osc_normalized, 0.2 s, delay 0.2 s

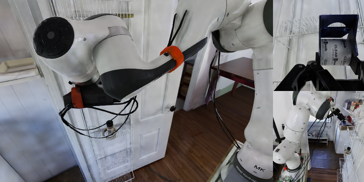R 540 360 391, 64 -41 -65, 54 84 0, 55. Camera 67 536 647, 66 -54 -52, -63 -77 0

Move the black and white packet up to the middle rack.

[0.146, -0.051, 0.010, -0.129, -0.189, 0.093, 0.65]
